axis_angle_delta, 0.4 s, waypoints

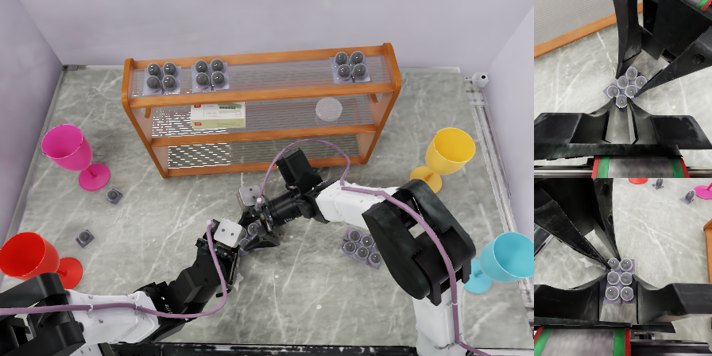R 264 53 27, -35 87 -35, 93 36 -3, 50. L 236 80 29, 81 -35 -46, -40 -92 0, 23. Camera -4 -7 852, 44 1 -90, 2 -100 -1

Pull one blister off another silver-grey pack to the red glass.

right position: 0.0 0.0 0.0; gripper: 4.4
left position: -0.7 1.2 -0.1; rotation: 0.71 0.32 -0.63 1.5; gripper: 1.8
